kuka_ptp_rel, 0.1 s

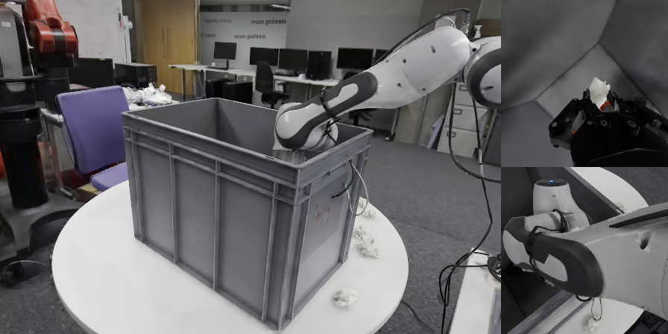R joints 27 32 -18 -101 34 119 33, 599 188 151, -19 31 -93, 69 71 10, 43. Camera 185 886 649, 56 -74 -37, -78 -62 5

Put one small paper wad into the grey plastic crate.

PTP_REL {A1 -0.54, A2 0.83, A3 0.62, A4 -0.46, A5 0.91, A6 1.24, A7 -1.20}
GRIP(4.8)
